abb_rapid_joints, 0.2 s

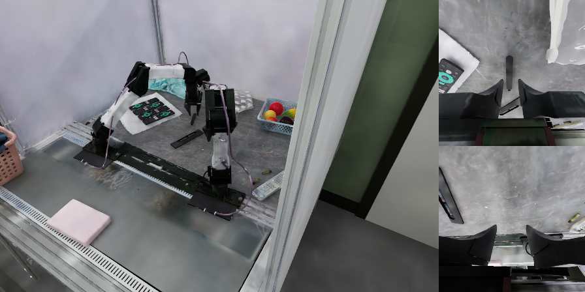R joints 29 81 58 -59 5 38, 204 -191 93, 17 -3 -99, -17 -99 0, 69. L joints -32 140 127 -66 -12 -52, 430 56 42, 26 8 -96, 37 -93 2, 38. Camera -712 -644 902, 70 33 -64, 43 -90 0
T_ROB_R: MoveAbsJ [28.9,81.0,58.1,-59.2,5.5,37.5], vmax, fine, tool0;
T_ROB_R: g_MoveTo 69.3;
T_ROB_L: MoveAbsJ [-31.6,140.4,126.6,-66.2,-12.2,-51.8], vmax, fine, tool0;
T_ROB_L: g_MoveTo 38.1;

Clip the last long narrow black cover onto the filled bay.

T_ROB_R: g_MoveTo 70.3;
T_ROB_L: MoveAbsJ [-31.4,141.3,123.3,-62.6,-12.0,-49.7], vmax, fine, tool0;
T_ROB_L: g_MoveTo 38.0;
